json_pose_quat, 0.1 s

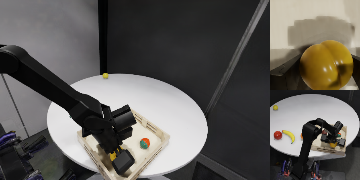R 358 -225 35, 35 -13 -93, -30 -95 2, 53. Camera 127 -410 475, 75 47 -47, 58 -81 11
{"arm": {"position": [0.358, -0.225, 0.035], "rotation": [0.038, 0.971, -0.146, 0.185], "gripper": 0.053}}

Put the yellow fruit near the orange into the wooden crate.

{"arm": {"rotation": [0.040, 0.971, -0.149, 0.184], "gripper": 0.081}}
